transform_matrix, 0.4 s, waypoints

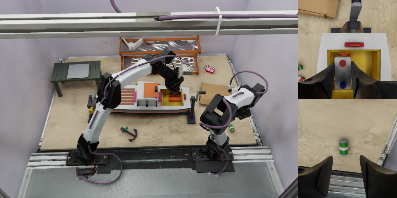R 163 -441 89, 42 6 -90, 19 -98 2, 53. L 295 -155 178, -3 -72 -70, -100 5 0, 28. Camera -638 29 1172, 66 -2 -75, -4 -100 0
right matrix: 0.886 0.191 0.421 0.163 0.182 -0.981 0.062 -0.441 0.425 0.022 -0.905 0.089; gripper: 0.053
left matrix: -0.035 -0.999 -0.034 0.295 -0.695 0.049 -0.717 -0.155 0.718 -0.002 -0.696 0.178; gripper: 0.028

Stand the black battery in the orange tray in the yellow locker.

right matrix: 0.926 0.155 0.345 0.156 0.145 -0.988 0.054 -0.439 0.349 0.000 -0.937 0.064; gripper: 0.052
left gripper: 0.000
